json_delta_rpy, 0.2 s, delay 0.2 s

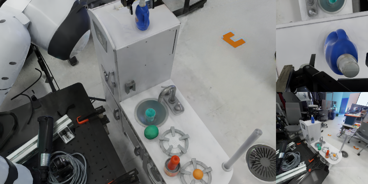R 631 386 454, -1 -15 -99, -100 6 0, 83. Camera 272 -329 1133, 23 48 -84, 90 -43 0

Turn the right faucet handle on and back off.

{"arm": {"position": {"x": 1.3, "y": -27.7, "z": 24.3}, "rotation": {"roll": 1.3, "pitch": -1.2, "yaw": 0.0}, "grip": 0.95}}
